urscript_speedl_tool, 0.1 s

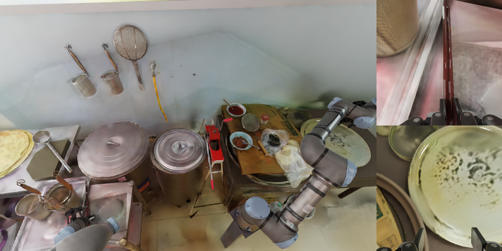R 1081 895 817, 14 94 31, 91 0 -41, 61. L -613 1162 299, -22 85 48, 91 0 40, 13. Camera 1198, 0 74 67, 100 0 0

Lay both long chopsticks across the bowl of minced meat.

speedl(in_tool([0.000, 0.000, 0.000, 0.00, 0.00, 0.00]), a=5) # right
rq_move(78) # right
speedl(in_tool([0.044, 0.172, -0.182, -0.10, -0.05, 0.15]), a=5) # left
rq_move(255) # left
